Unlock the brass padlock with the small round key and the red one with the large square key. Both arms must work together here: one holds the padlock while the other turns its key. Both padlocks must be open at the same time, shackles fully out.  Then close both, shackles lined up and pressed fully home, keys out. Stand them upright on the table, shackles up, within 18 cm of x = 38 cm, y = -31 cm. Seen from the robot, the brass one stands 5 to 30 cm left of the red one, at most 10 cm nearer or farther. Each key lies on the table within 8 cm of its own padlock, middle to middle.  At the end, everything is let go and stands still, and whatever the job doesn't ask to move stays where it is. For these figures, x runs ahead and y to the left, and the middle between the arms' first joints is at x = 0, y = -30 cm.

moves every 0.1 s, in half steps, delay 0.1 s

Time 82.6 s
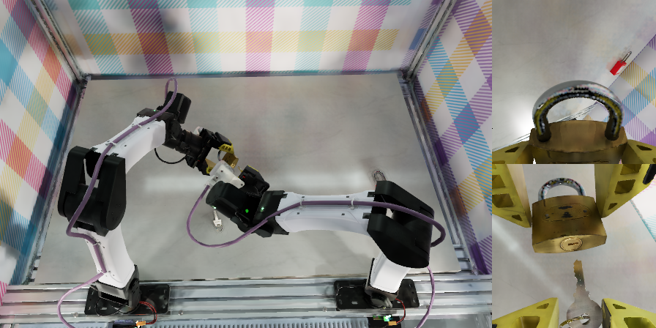C559 R499701360492551586558433545023 L489704370580560496551437558048

R476496514501498511490
R480496509501498511490
R481494507502500510490
R484492507502500510490 L505498497
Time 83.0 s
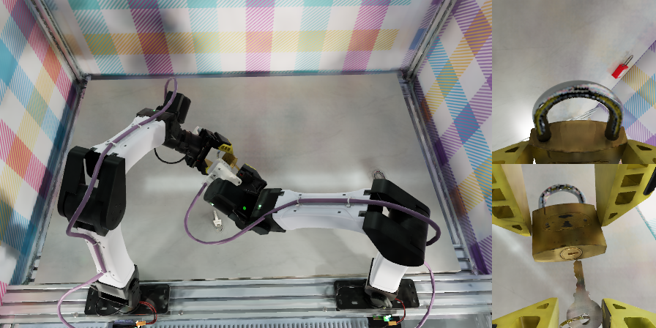C559 R497702361492551585559433546023 L488705371579562497552437558048

R485490506502500510490 L507496495
R487490503502500510490 L508496494
R489490501501498508490 L508496494
R489490501502498507490 L506496492
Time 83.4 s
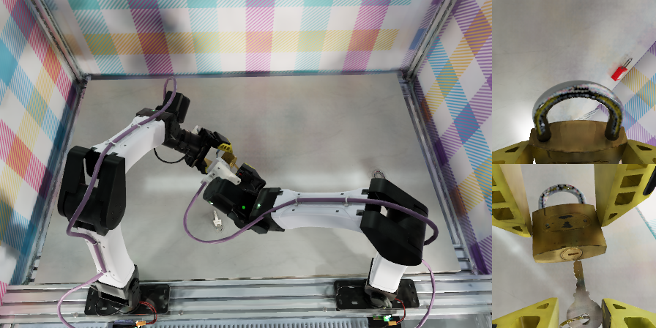C559 R497702361492551586559434545023 L488705372579562498551437558048

R490490502502500507490 L506496492
R492490501502500507490 L508496491
R494492501 L506496490
R494492501 L506496490
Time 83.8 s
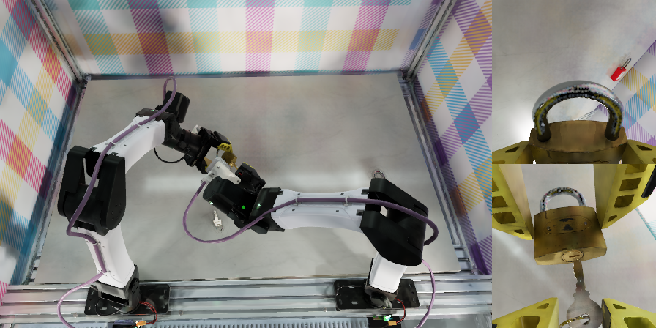C559 R496701362491550586560434545023 L488705372579562498551436558048

R494492501 L506496490
R494492501 L506496490
R494492501 L506496490
R494492501 L508496491
R494492501 L506496490
R494492501 L506496490
R494492501 L506496490
R494494501 L508496491
R497492497 L506496490
R501490493 L506496490
R502490488 L506496490
R504490485 L506496490
R505490488 L506496490
R508490491 L506496490
R508490491 L508496491
R508490491 L506496490
R508490491 L506496492
R508490491 L505496491
R508490491 L505496491
R508490491 L505496491
R508490491 L505496491
R508490491 L505496491
R508490491 L505496491
R508490491 L505496491
R508490491 L505496491
R508490491 L505496491
R508490491 L505496491
R505494491505500507490 L505496491
R499496492509500510490 L505496491
R496498492513500513490 L505496491
R494498492516498516490 L505496491
R492496494513498513490 L505496491
R492492494509498510490 L506496492
